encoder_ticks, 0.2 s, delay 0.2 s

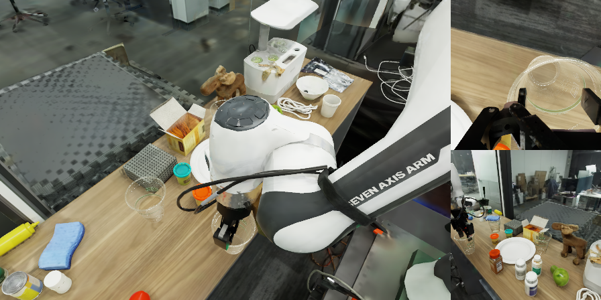R joints 7 7 18 -142 -4 147 13, 433 209 91, 1 0 -100, -26 97 0, 58. Camera 285 415 644, 42 -51 -75, -77 -64 0
2127,2126,2257,437,1999,3725,2193,58

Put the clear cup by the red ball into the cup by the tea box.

2117,2087,2261,450,2024,3671,2164,58
